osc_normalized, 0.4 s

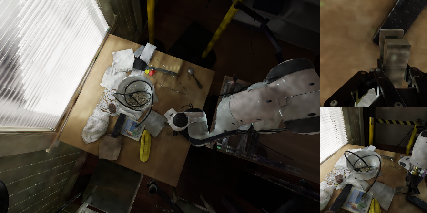R 354 202 86, -6 3 -100, -20 98 4, 29. Camera 453 272 1101, 4 -16 -99, -95 -31 1

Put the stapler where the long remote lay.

[-0.129, 0.686, -0.025, 0.020, -0.110, 0.430, 1.00]
